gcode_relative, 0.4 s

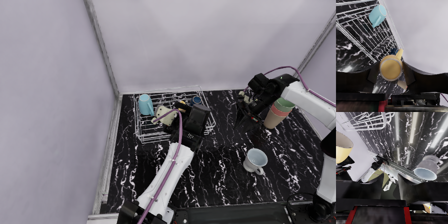R 304 -38 203, -16 59 -79, -15 -81 -57, 45. L 340 210 262, 86 27 -43, 51 -43 75, 72. Camera -115 290 836, 64 -3 -77, -5 -100 0

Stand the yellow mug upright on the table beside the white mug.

T1 G91 G1 X34.1 Y11.0 Z20.5 A11.4 B17.4 C-6.6 S45.7
T2 G91 G1 X-51.6 Y-60.2 Z-11.9 A-13.3 B-15.2 C-5.3 S30.9
